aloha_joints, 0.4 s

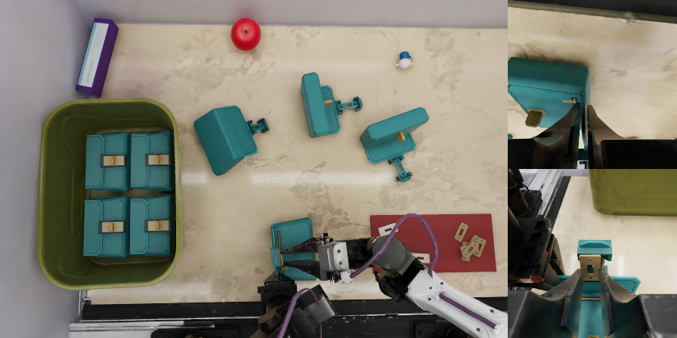R joints 48 106 42 55 -47 -7, 206 102 128, -9 99 -11, 100 9 -1, 20. L joints -60 77 43 -50 -2 116, 152 117 64, 7 -8 -99, -7 99 -9, 3. Camera 307 199 870, 12 -4 -99, -1 -100 4
[-1.039, 1.336, 0.748, -0.866, -0.031, 2.027, 0.03, 0.830, 1.858, 0.736, 0.965, -0.824, -0.121, 0.23]

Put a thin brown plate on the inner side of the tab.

[-1.039, 1.336, 0.748, -0.867, -0.031, 2.027, 0.00, 0.837, 1.873, 0.744, 0.955, -0.791, -0.120, 0.00]
